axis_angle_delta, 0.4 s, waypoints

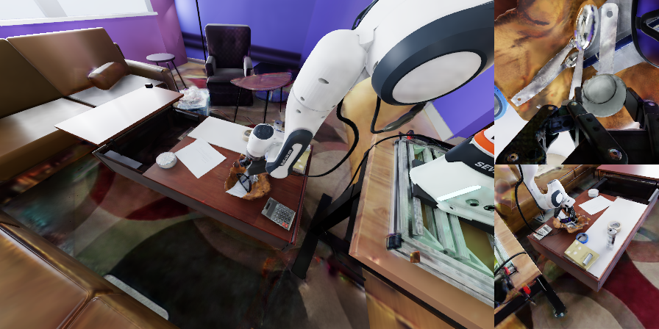R 610 74 61, 26 -19 -95, 59 81 0, 52. Camera 327 517 686, 37 -54 -76, -80 -60 4

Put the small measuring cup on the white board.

position: 2.1 -5.2 5.9; rotation: 0.44 -0.04 -0.90 3.5; gripper: 1.2
